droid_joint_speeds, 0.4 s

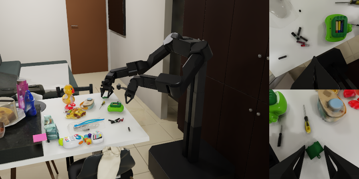R joints -42 27 21 -42 -23 55 35, 580 -276 31, 43 49 -76, 75 -66 -1, 55. L joints 60 -29 -76 89 65 28 -69, 512 104 118, 27 -15 -95, -48 -88 0, 0. Camera 1034 1684 820, -32 -88 -34, -94 34 0

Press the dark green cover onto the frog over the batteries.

[0.00, 0.00, 0.00, 0.00, 0.00, 0.00, -0.01, 0.49, 0.00, 0.00, 0.00, 0.00, 0.00, 0.00, 0.00, 1.00]
